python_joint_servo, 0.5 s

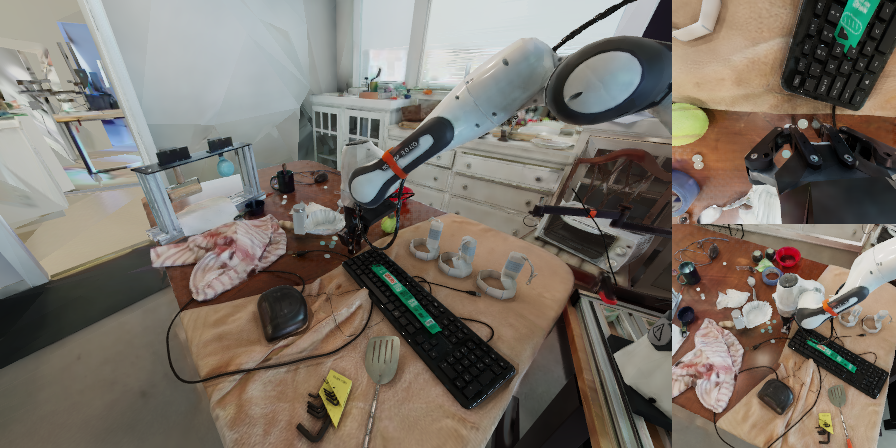R joints -9 47 3 -88 -4 134 8, 699 -75 18, -1 1 -100, 22 98 0, 30. Camera 389 539 522, 45 -73 -51, -85 -52 -1
arm.servo_j([-0.151, 0.822, 0.045, -1.531, -0.065, 2.343, 0.139])
arm.gripper.move(0.030)

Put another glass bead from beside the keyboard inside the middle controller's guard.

arm.servo_j([-0.147, 0.860, 0.039, -1.490, -0.066, 2.343, 0.150])
